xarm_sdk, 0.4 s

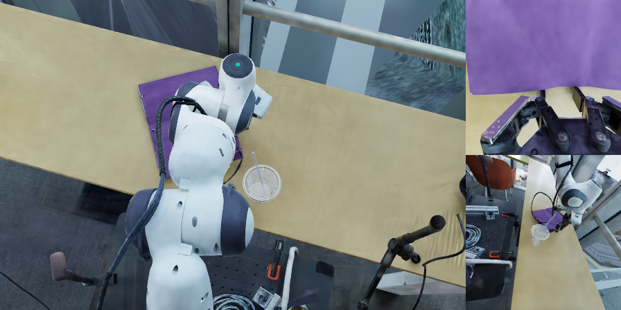R 670 95 11, 0 0 -100, 85 53 0, 48. Camera 177 -35 1422, 26 7 -96, 28 -96 0
arm.set_servo_cartesian([669.6, 95.1, 10.7, 179.9, -0.2, 122.3])
arm.set_gripper_position(462)

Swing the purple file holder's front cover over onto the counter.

arm.set_servo_cartesian([654.0, 112.6, 16.7, 180.6, -0.1, 119.7])
arm.set_gripper_position(468)
